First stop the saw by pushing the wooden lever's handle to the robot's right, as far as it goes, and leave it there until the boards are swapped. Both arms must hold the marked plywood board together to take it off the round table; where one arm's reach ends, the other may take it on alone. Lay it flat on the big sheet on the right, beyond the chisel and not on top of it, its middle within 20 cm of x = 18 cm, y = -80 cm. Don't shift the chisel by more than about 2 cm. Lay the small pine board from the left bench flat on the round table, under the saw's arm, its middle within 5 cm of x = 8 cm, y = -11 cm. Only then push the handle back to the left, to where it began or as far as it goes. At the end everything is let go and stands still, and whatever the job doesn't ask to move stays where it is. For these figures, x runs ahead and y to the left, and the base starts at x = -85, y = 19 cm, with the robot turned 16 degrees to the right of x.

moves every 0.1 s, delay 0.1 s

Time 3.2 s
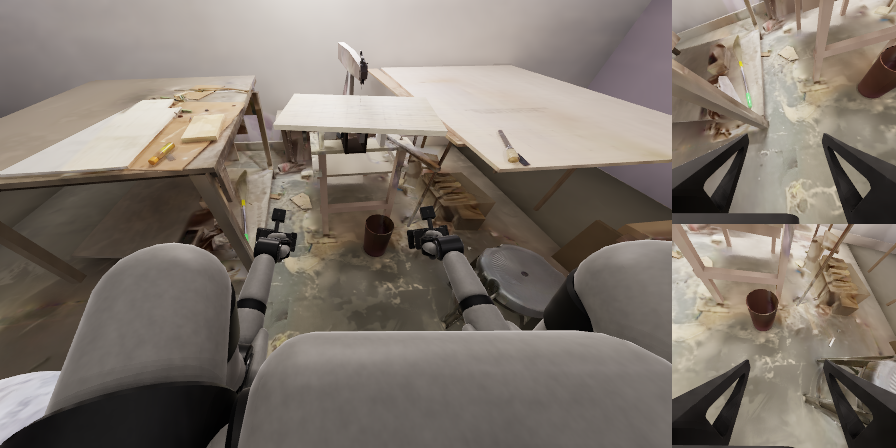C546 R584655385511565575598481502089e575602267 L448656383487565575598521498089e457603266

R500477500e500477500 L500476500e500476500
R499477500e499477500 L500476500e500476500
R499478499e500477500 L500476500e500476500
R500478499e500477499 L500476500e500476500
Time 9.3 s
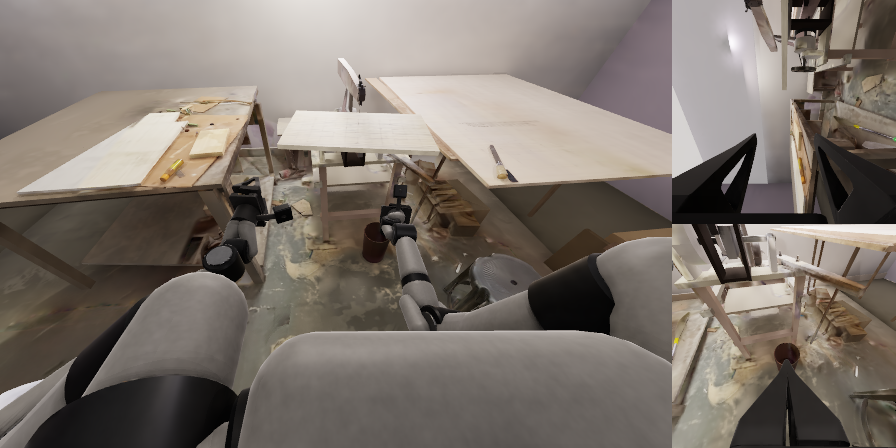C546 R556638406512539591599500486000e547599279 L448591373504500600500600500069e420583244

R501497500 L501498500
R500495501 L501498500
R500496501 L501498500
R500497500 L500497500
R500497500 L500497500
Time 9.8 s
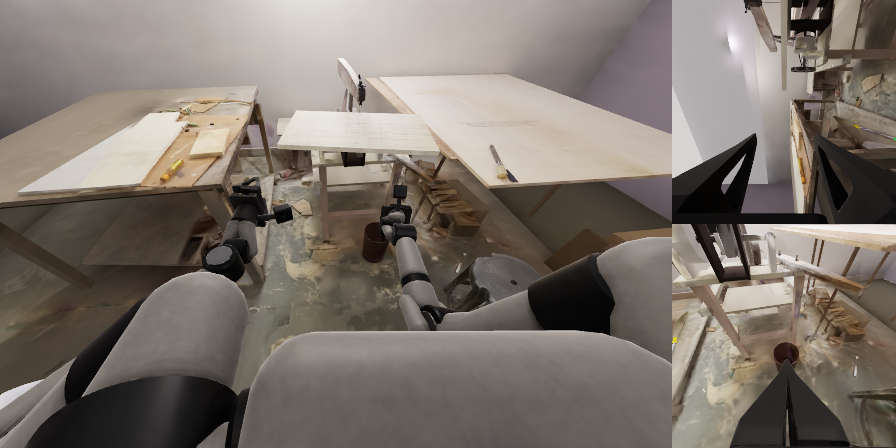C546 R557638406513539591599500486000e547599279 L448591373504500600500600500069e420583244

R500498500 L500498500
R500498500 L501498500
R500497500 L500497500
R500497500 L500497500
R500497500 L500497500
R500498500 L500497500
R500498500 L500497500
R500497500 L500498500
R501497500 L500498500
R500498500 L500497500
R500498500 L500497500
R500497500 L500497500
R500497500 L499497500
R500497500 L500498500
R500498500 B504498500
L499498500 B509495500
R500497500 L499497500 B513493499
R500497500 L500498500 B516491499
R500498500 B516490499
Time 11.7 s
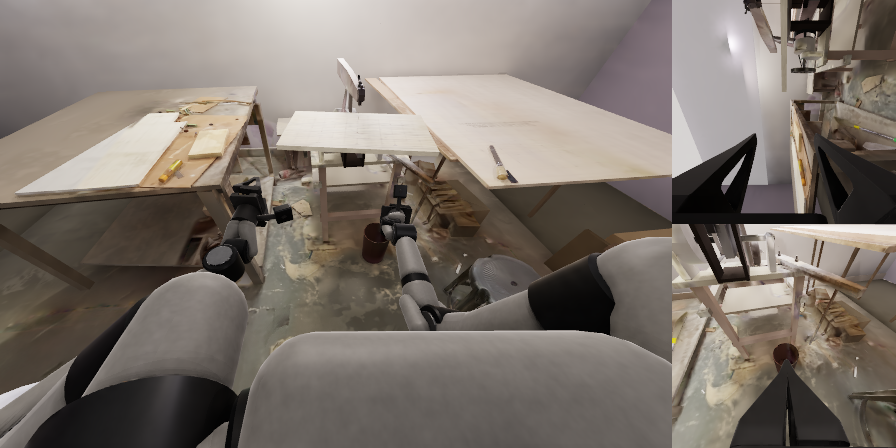C546 R557638406513539591599500486000e547599279 L448591373505500600500600500069e420583244

R500498500 L499497500 B517490498
R500497500 L499497500 B516490498
R500497500 L500498500 B517490498
R500498500 B517490498
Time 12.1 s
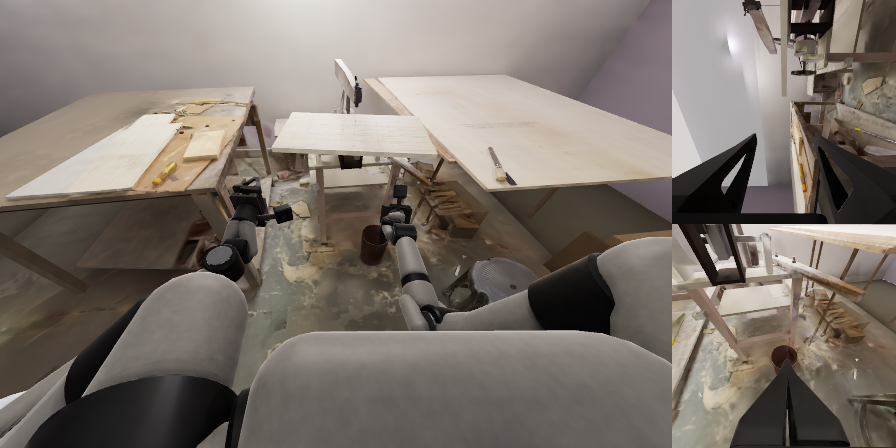C546 R557638406513539591599500486000e547599279 L448591373505500600500600500069e420583244

R500498500 L499497500 B517490498
R500497500 L500497500 B517490498
R500497500 B516490499
R500497500 L500498500 B516490499
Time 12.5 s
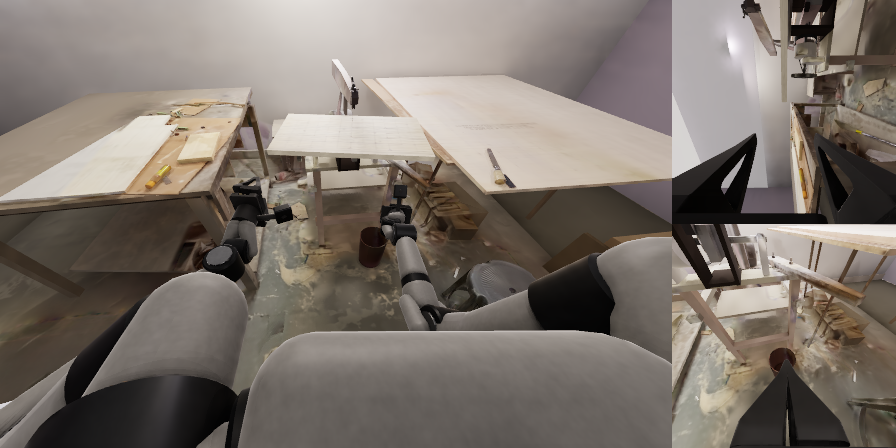C546 R557638406513539591599500486000e547599279 L448591373505500600500600500069e420583244

R500498500 L500498500 B516490498
L500497500 B517490498
R500497500 L500497500 B517490498
R500497500 L500498500 B517490498
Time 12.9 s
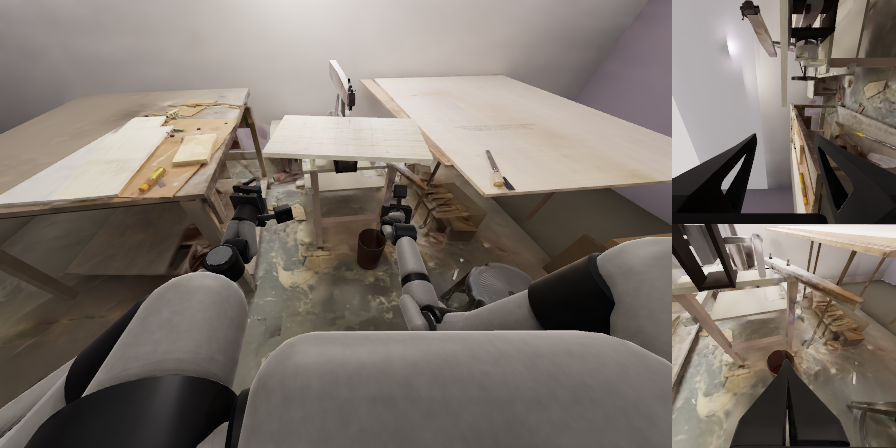C546 R557638406513539591599500486000e547599279 L448591373505500600500600500069e420583244

R500497500 L500497500 B517490498
R500498500 L500497500 B517490499
R500498500 L500497500 B517490499
R500497500 L500497500 B517490498
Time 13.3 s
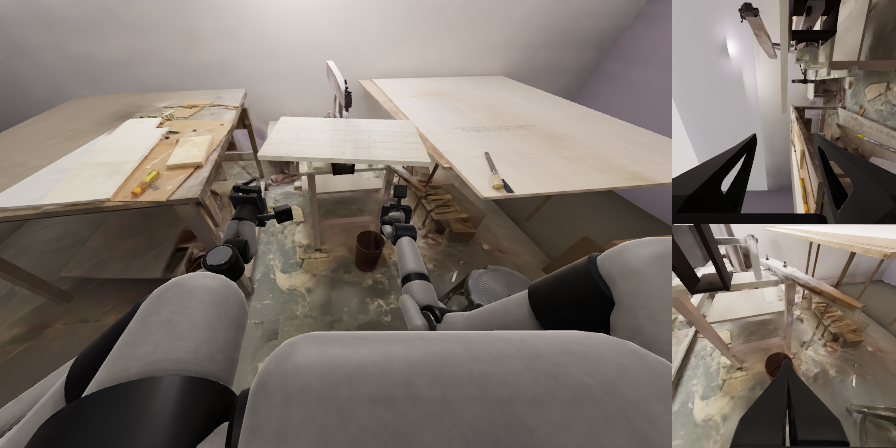C546 R557638406513539591599500486000e547599279 L448591373505500600500600500069e420583244

R500497500 L500497500 B516490498
R500498500 L500498500 B516491498
R500498500 L500498500 B516491498
R500497500 L500497500 B516491499
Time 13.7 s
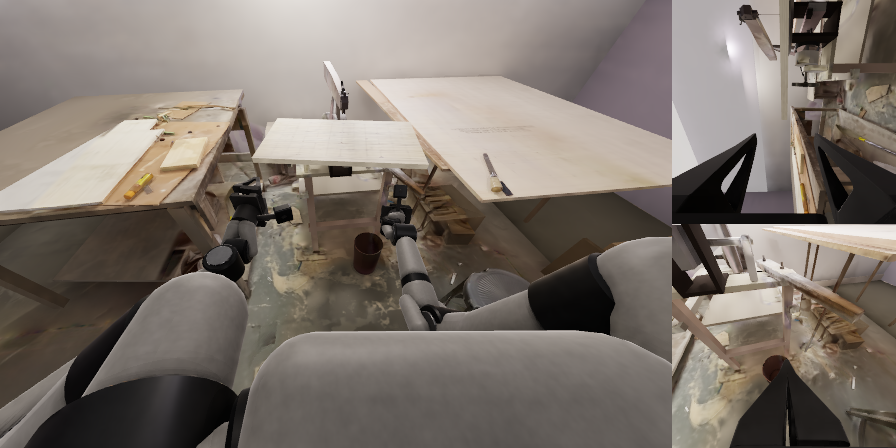C546 R557638406513539591599500486000e547599279 L448591373505500600500600500069e420583244

R500497500 L499497500 B517490499
R500498500 L500498500 B517490498
R500498500 B517490498
R500497500 L499497500 B517490498
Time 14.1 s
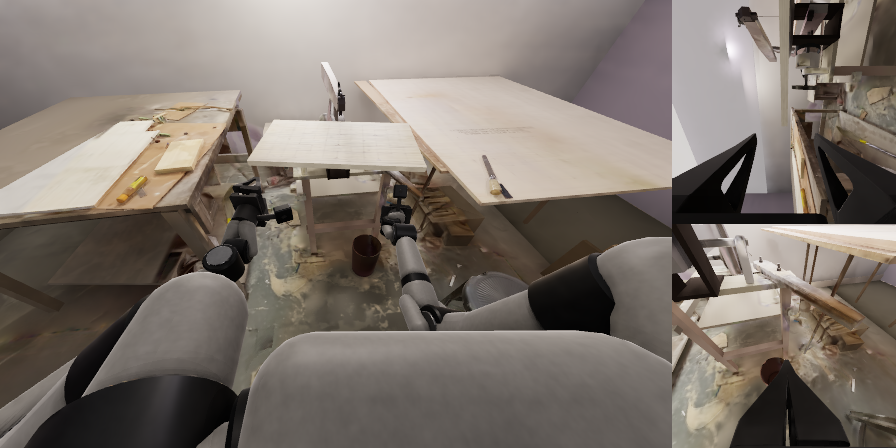C546 R557638406513539591599500486000e547599279 L448591373505500600500600500069e420583244

R500497500 L500497500 B517490498
R500498500 B517490499
R500498500 L500498500 B516490499
R500497500 L500497500 B516490498
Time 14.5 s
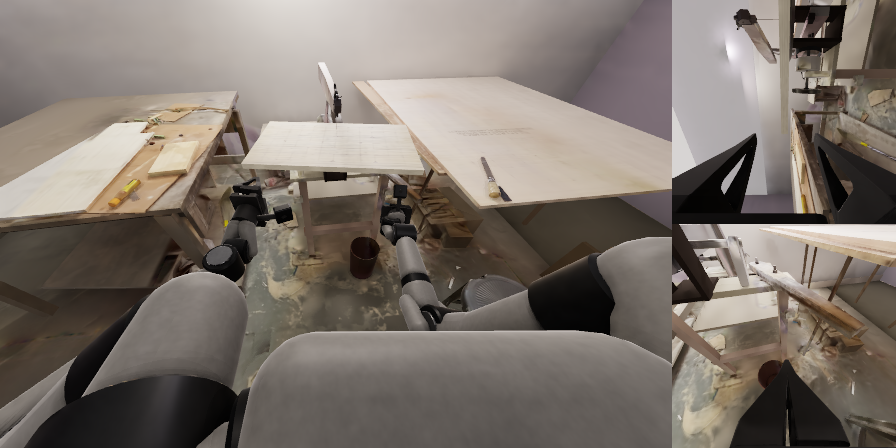C546 R557638406513539591599500486000e547599279 L448591373505500600500600500069e420583244

R500497500 L500497500 B516490498
R500498500 L500498500 B517490498
R500498500 L500498500 B517490498
R500497500 L500497500 B517490499
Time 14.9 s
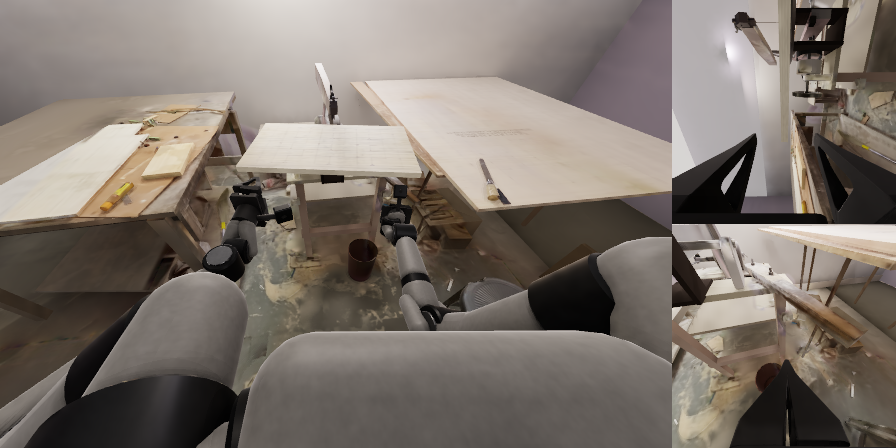C546 R557638406513539591599500486000e547599279 L448591373505500600500600500069e420583244

R500497500 L500497500 B517490499
R500497500 L500497500 B517490498
R500498500 L500498500 B517490498
R500498500 L500498500 B516490498
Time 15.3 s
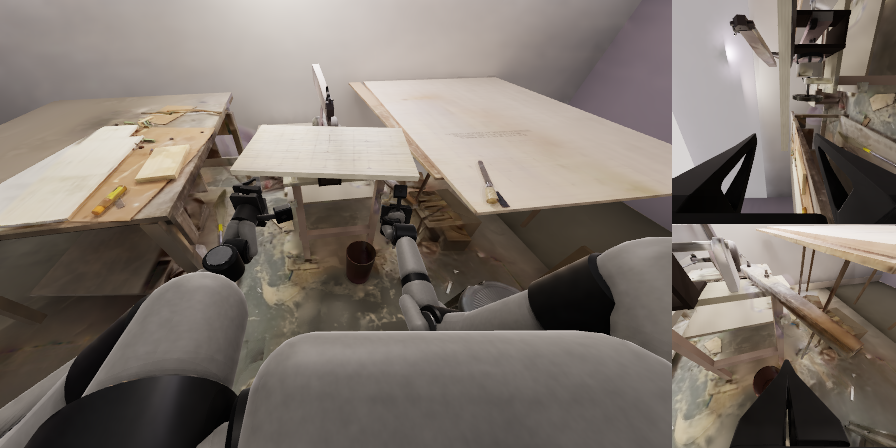C546 R557638406513539591599500486000e547599279 L448591373505500600500600500069e420583244

R500497500 L500497500 B516490498
R500497500 L500497500 B512493499
R500497500 L500497500 B508496500
R500498500 L500498500
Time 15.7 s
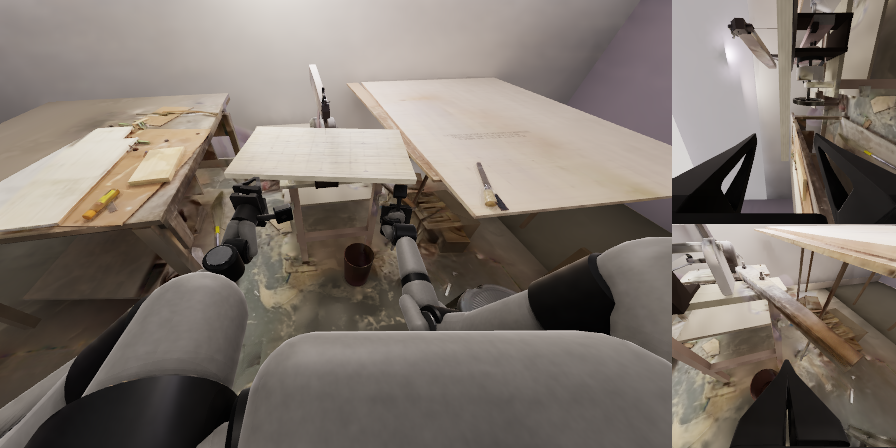C546 R557638406513539591599500486000e547599279 L448591373505500600500600500069e420583244

R500498500 L500498500
R500497500 L500497500
R500497500 L500497500
R506498502 L500497500
R511498504 L500498500
R520497508 L500498500
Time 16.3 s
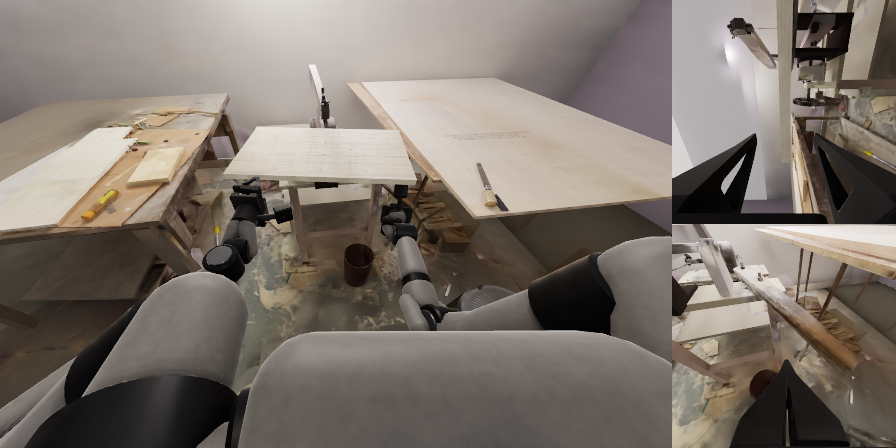C546 R558638407513539591599500486000e548599280 L448591373505500600500600500069e420583244

R525497510 L500498500
R530497510e507489513 L500497500
R528496511e508487514 L500497500
R525496511 L500498500
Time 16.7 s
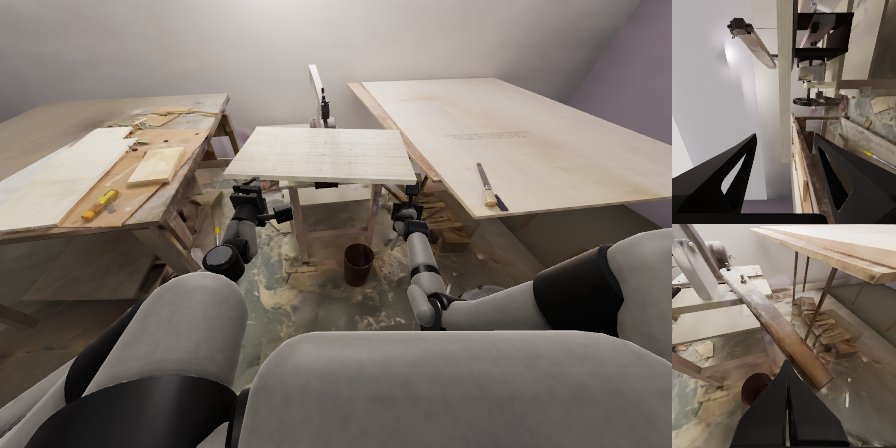C546 R569639410513539591599500486000e551596284 L448591373505500600500600500069e420583244

R524495511 L500498500
R525493509 L500497500
R521493507 L500497500
R517494505 L500498500
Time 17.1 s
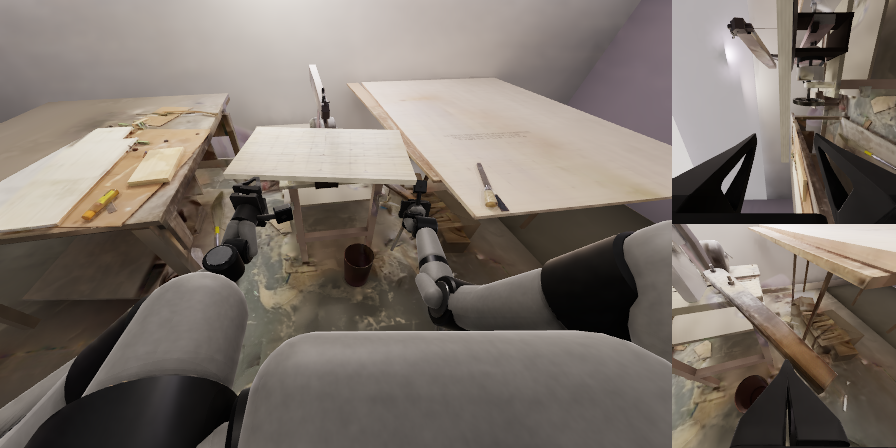C546 R576639414512540591599500487000e554591289 L448591373505500600500600500069e420583244

R517494504 L500498500
R517494504 L500497500
R517494504 L500497500
R513494503 L500497500
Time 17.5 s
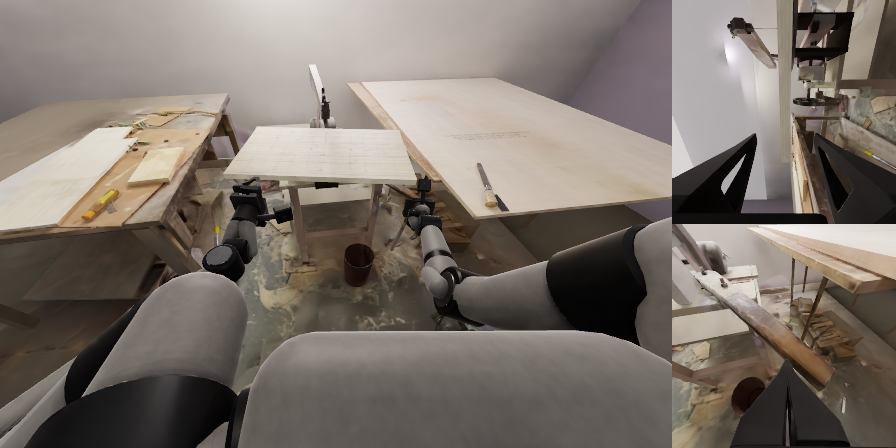C546 R579639416511539591599500488000e557589292 L448591373505500600500600500069e420583244

R509494501 L500498500
R508494500 L500498500
R507495500 L500497500
R507496500 L500497500
R507495500 L500498500
R508494500 L500498500
R507495500 L500497500
R507496500 L500497500
R507496500 L500498500
R507494500 L500498500
R507494500 L500497500
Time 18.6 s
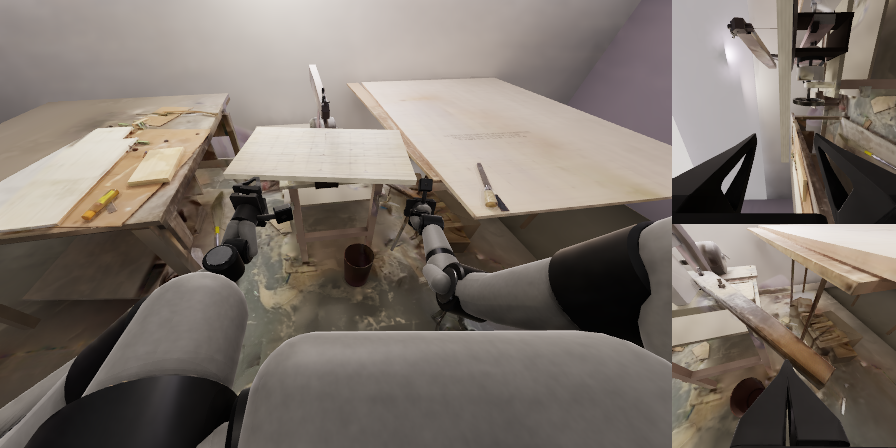C546 R580639416511539591599500488000e558589292 L448591373505500600500600500069e420583244

R507495500 L500497500
R507495500 L500497500
R507496499 L500498500
R507496500 L500498500
R506496500 L500498500
R507495500 L500497500
R507494500 L500497500
R506496500 L500498500
R506495500 L500498500
R507495500 L500497500
R507495500 L500497500
R507496499 L500498500
R506496500 L500498500
R505494491 L500497500
R504494482501500498500 L500497500
R498494463502498495500 L500498500
R489503447500496495500 L500498500
R486510432499495494500 L500497500
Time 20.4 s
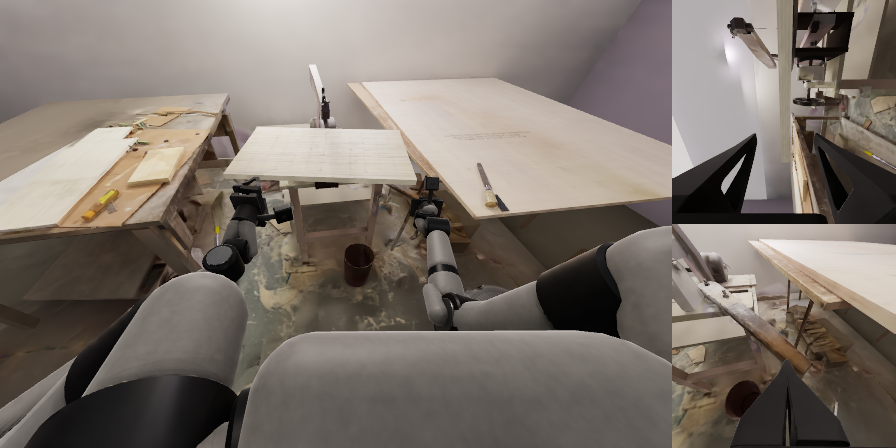C546 R582632408513533593599496488000e556598279 L448591373505500600500600500069e420583244

R488510427499495493500 L500497500
R487505426500495492500 L500498500
R485503428500495492500 L500498500
R475495441500495486540 L500498500
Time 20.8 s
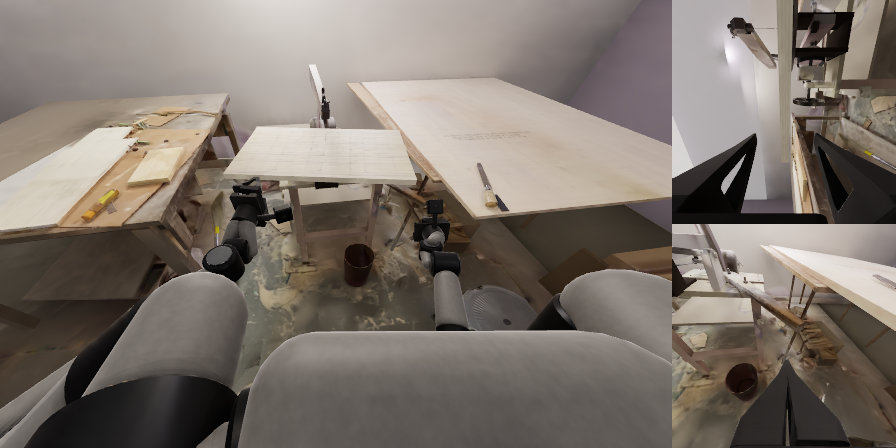C546 R578631381511529595599485493000e556610251 L448591373505500600500600500069e420583244

R464487454501494480540 L500497500
R457477476502495476540 L500497500
R457473489502496474540 L500498500
R455470497502496474540 L500498500
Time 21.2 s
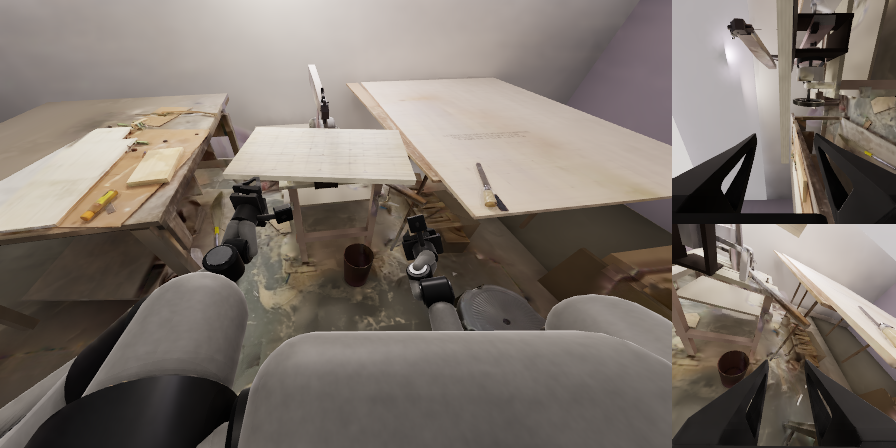C546 R563626366511524596590457500051e559611234 L448591373505500600500600500069e420583244

R457466500504496473531 L500497500
R457466501504496472514 L500497500
R456468501503496472500 L500498500
R458469502503496473500e501495522 L500498500
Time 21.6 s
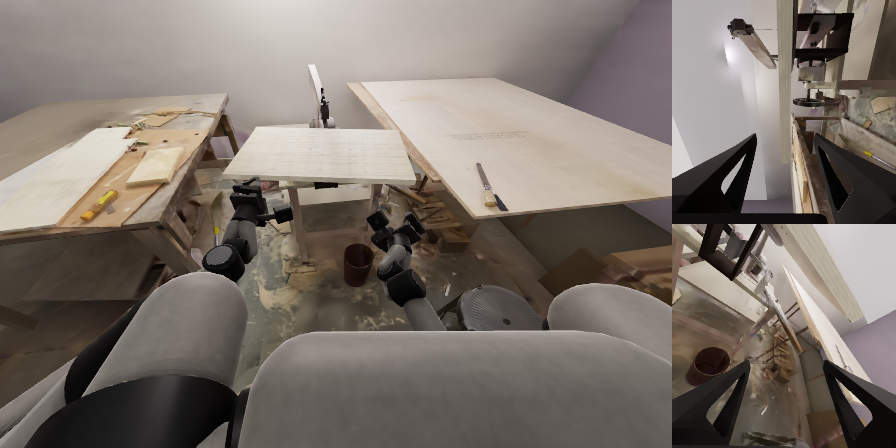C546 R544613365513515598567426503089e564610239 L448591373505500600500600500069e420583244

R460468503503496473500e500494525 L500498500
R468469506502496474481 L500497500
R475465510503495473481 L500497500
R488466514504496474491 L500498500
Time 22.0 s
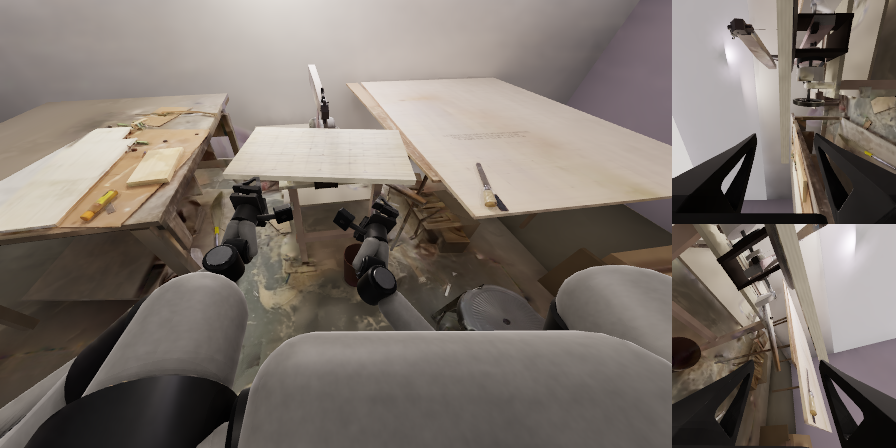C546 R528601366511506599533406502074e568607249 L448591373505500600500600500069e420583244

R491470514503495476500 L500498500
R495478510501497482500 L500497500
R497484507501498488500 L500497500
R497493502500499494500 L500498500
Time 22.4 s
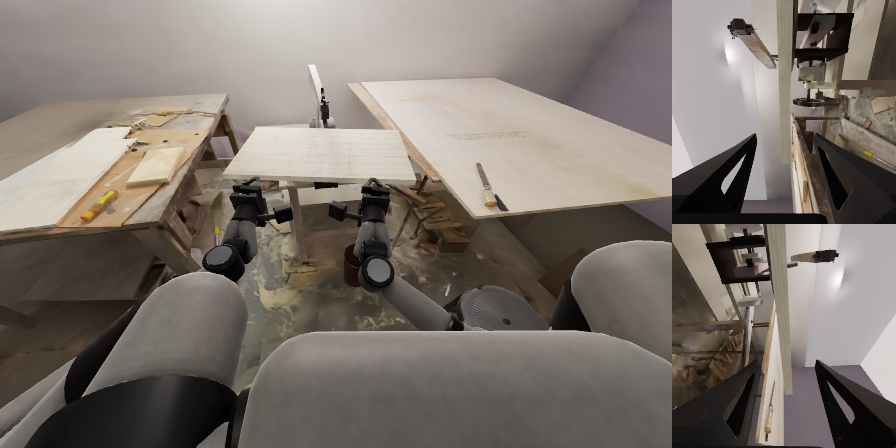C546 R525590372506500600504400499069e576602261 L448591373505500600500600500069e420583244

L500498500
R498501498 L500497500
L500497500
L500498500
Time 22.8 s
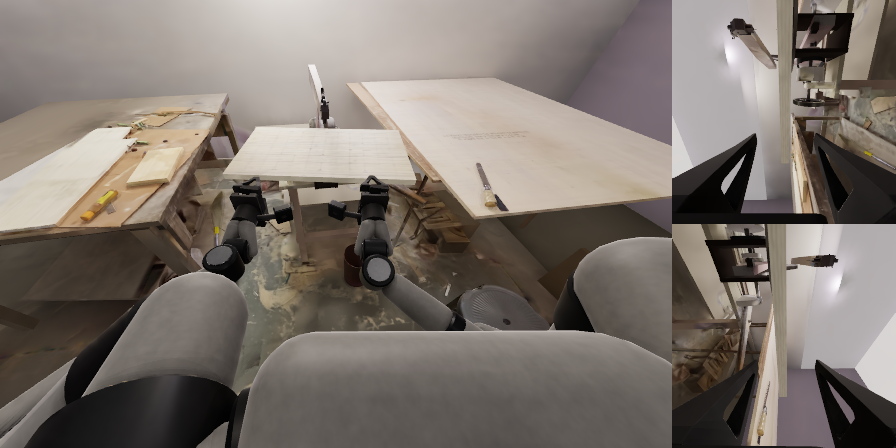C546 R525589372505499600501400499069e577601263 L448591373505500600500600500069e420583244

L500498500
L500497500
L500497500
R499498500 L500498500
R499497500 L500498500
R500497500 L499498500
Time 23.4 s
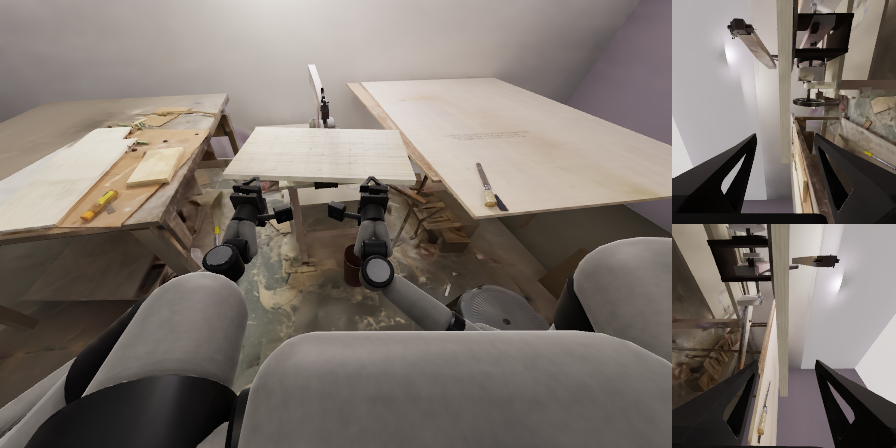C546 R525590372506500600500400500069e577601263 L448591373505500600500600500069e420583244

R500497500 L500497500
R500497501 L500498500
R500497500 L500498500
R500498500 L500498500
R500497500 L500497500
R500497500 L500497500
R500497500 L500498500
R500497500 L500498500
R500497500 L500497500
R500497500 L500497500
R500498500 L500498500
R500497500 L500498500
R500498500 L500497500
R500497500 L500497500
R500498506500500500486 L501498506500500500486
R500499513500500500486 L501498511500500499486
R500499521500500501482 L502496523500500500492
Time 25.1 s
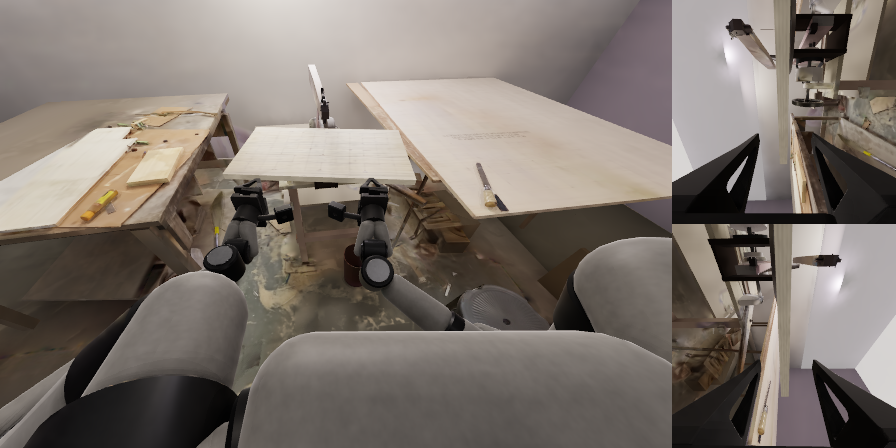C546 R525591373506500600500400500058e576601263 L449592374505501600500600499059e420583245

R498496525501499501490 L503493532
R498496528501499500495 L504491534501501500489e514506528
R498497529 L503490533502501500489e515506527
R498496528 L504493532501500499494
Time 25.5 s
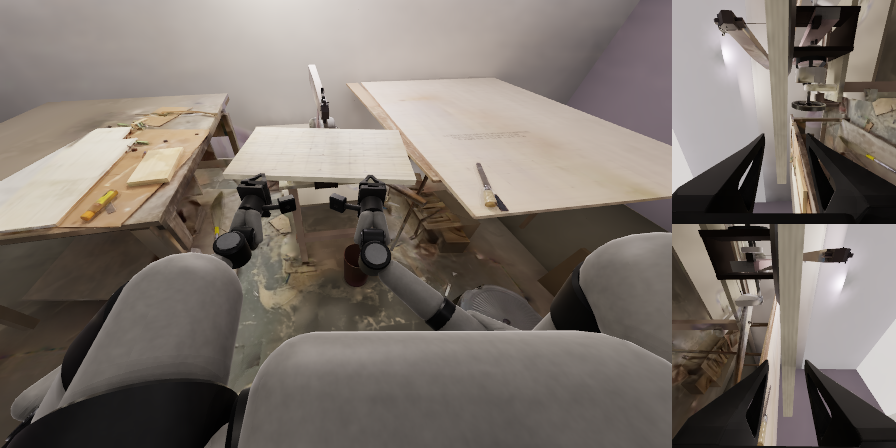C546 R526592383506500600500400500043e573600268 L449592385505501600500600499047e424585254

R498494526 L504494531
R498494522 L504491525
R498495518 L503491519
R497496509500499501460 L503495510500501500460
